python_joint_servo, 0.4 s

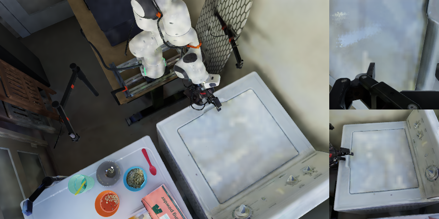R joints 9 -7 11 -171 1 205 -76, 446 152 34, 63 20 -75, -77 0 -64, 88. Camera 636 -267 1158, -26 14 -95, 48 88 0
arm.servo_j([0.155, -0.122, 0.187, -2.980, 0.011, 3.584, -1.326])
arm.gripper.move(0.088)

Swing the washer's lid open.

arm.servo_j([0.140, -0.089, 0.209, -2.939, 0.023, 3.598, -1.339])
